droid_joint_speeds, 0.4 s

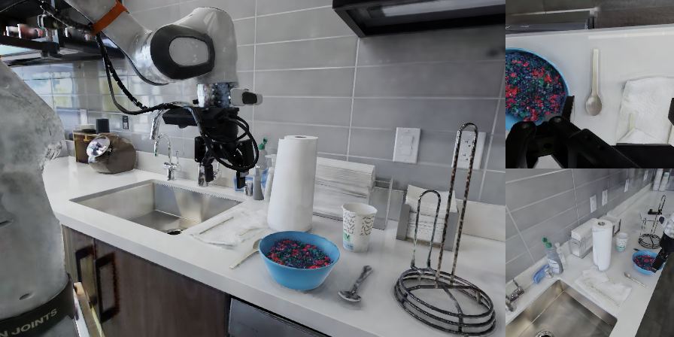R joints -18 -35 33 -159 24 133 -21, 366 80 197, 9 0 -100, -26 96 -2, 88. Camera 20 -437 370, 62 76 -21, 78 -63 3

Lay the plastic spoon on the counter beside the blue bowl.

[-0.03, -0.01, 0.03, -0.01, 0.05, 0.00, -0.04, 0.00]
